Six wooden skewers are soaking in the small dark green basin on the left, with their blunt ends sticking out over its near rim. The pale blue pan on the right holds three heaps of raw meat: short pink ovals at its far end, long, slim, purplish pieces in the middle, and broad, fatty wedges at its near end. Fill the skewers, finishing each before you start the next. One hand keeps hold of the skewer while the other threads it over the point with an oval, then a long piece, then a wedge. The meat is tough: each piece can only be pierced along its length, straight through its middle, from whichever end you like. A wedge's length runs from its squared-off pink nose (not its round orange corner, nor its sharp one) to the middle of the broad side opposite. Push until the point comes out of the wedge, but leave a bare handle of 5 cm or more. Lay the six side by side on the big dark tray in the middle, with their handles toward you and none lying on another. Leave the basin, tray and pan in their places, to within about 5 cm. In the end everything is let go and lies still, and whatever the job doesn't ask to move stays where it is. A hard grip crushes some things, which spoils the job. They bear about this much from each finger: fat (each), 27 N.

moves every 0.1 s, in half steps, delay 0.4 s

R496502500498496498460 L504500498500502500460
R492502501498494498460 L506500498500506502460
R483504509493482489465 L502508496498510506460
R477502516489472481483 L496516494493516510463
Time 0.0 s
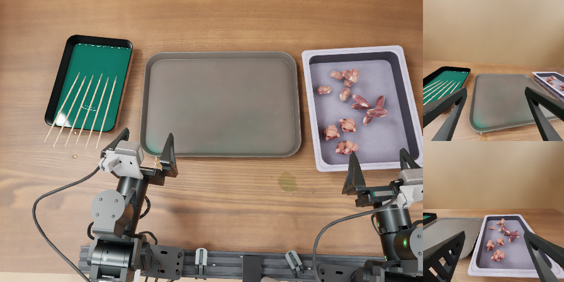C572 R568671297493504600600504507096 L455675309520510598597486482096

R475498542476452466492 L462536495485514519474
R471478564472432452500 L438550495476516526492
R477472593462418441500 L410566495468514530500
R478474607461406433500 L398556496470514532500
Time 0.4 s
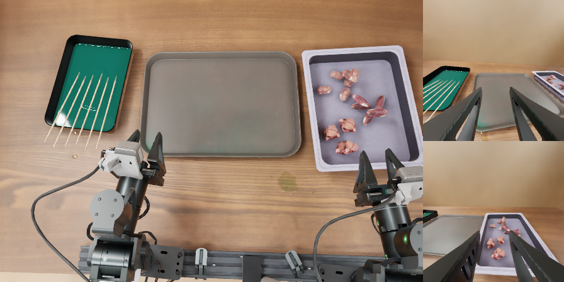C572 R568674298490509599599503510044 L454676309520512597597487482037

R483480617461402427500 L396538500475514532500
R492484628468400421500 L395532506477514532500
R492490636474396414500 L419514510486512527500
R499502642477398406500 L435500511494510524500
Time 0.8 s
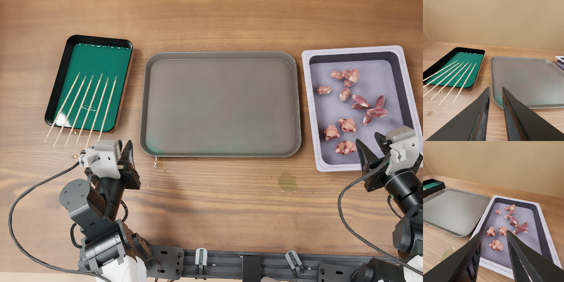C572 R567682310464553577590498543040 L434692307510539592599489494021

R503508645487400401500 L461486511503508518500
R507510647494400399500 L475482512505506512500
R505522625495412409500 L485478511505506508500
R502534610494422421500 L485476511508504507500
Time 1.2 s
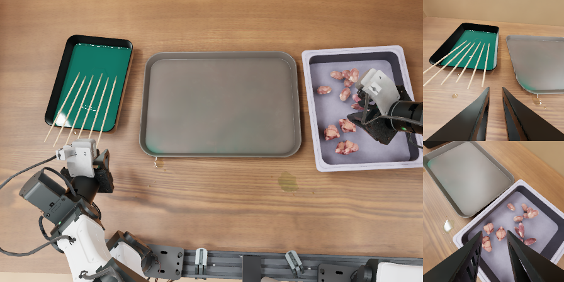C572 R565684325456582536560498580040 L422701306509554584600493494021

R503542564494450449500 L485474513508502507500
R503544534498474474500 L489476511508502507500
R507522511501490488500 L491480509506502504500
R503502508502494494500 L496486506
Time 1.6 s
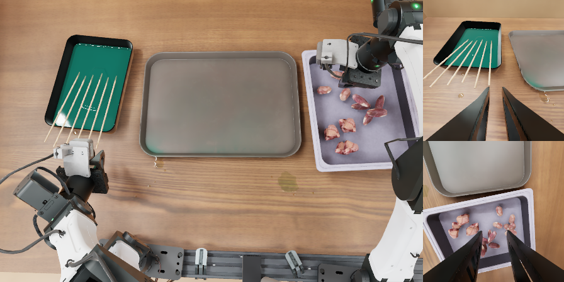C572 R562687346485599507510494599040 L419702306508556582600496492021

R502502506 L498492504
R500502504
R500502506
R500502506
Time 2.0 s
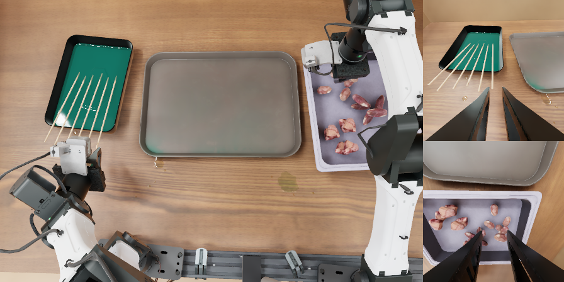C572 R562694351499600502495498600040 L418700307508554584600498492021

R498502504
R498502504
R498500506
R498500504
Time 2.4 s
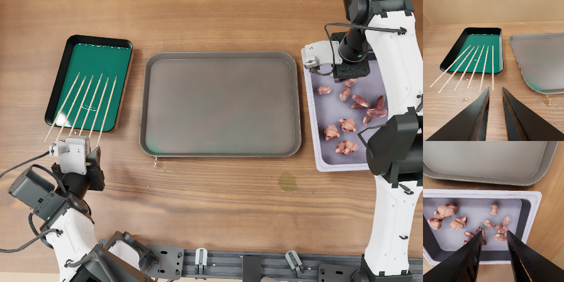C572 R562694351499600502494498600040 L418699308508554584600499491021

R498498504
R496496504
R496496502
R496496502
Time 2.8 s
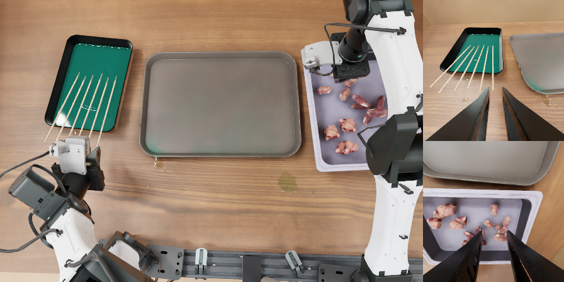C572 R562695351500600502493498600040 L418699308508554584600499491021

R498496500
hold
hold
hold
